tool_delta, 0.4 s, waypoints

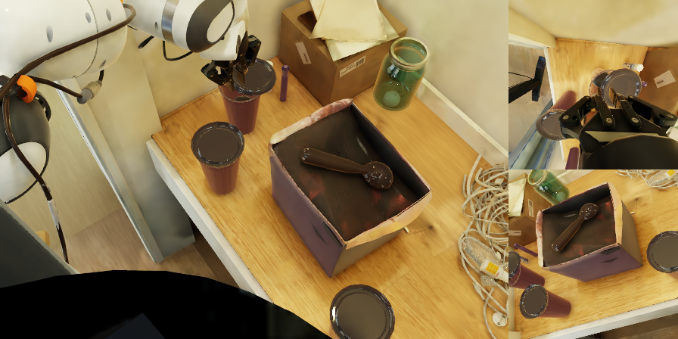R -40 788 667, 7 100 4, 78 -8 62, 25. Camera 958, 0 87 50, 100 0 0

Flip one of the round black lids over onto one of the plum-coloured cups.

R500495500498500500499
